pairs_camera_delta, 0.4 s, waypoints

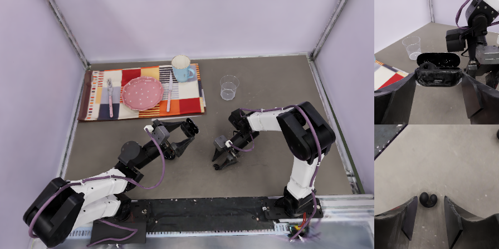R 118 151 973, -73 66 16, -55 -71 44, 41. L -7 23 854, 81 -58 12, 58 74 -36, 67. Camera 951, -5 -50 -87

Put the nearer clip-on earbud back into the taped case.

R: position x=+1 y=+5 z=+4 rotation rx=-0.7 ry=+0.2 rz=+0.5 grip=+1 | L: position x=+1 y=+0 z=+0 rotation rx=-0.1 ry=+0.1 rz=+0.4 grip=-41
